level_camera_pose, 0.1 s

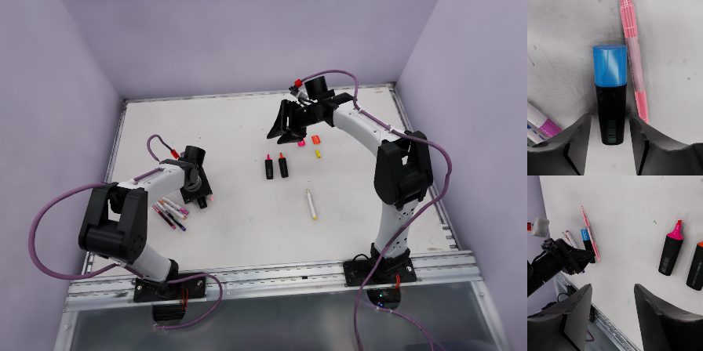R 24 723 540, -74 64 20, 67 73 12, 45. L -233 872 402, -13 95 30, 92 0 39, 39. Camera 889, -2 87 48, 100 2 0
R506681385426564520567573512045 L442718350487595530592500539039

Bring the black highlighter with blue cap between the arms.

R506681385426564520567573512046 L442721350486595529592501539038
